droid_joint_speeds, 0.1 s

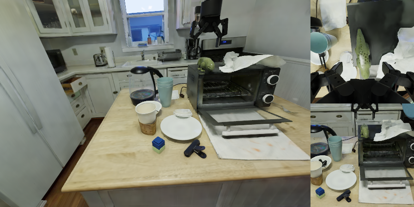R joints -202 -61 58 -87 -90 21, 697 -135 310, 0 1 -100, -68 -74 0, 85. Camera 377 410 350, 71 -53 -46, -63 -78 -7

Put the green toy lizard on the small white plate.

[0.01, 0.03, 0.40, -0.41, -0.05, -0.29, 0.00]
